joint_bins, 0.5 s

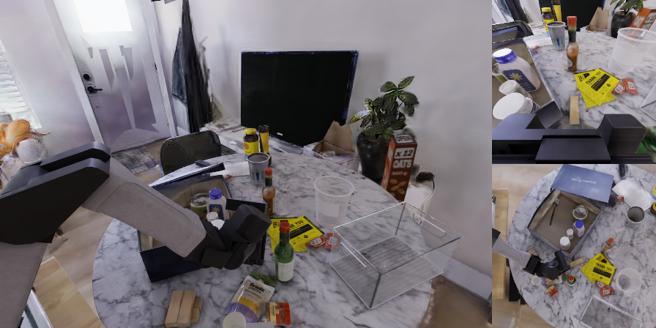R joints -25 123 69 12 -39 -30, 482 -126 55, 78 33 -53, 38 -92 -1, 38. Camera 131 -427 554, 67 58 -45, 63 -78 -6

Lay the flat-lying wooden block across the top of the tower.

130 142 134 137 130 130 129
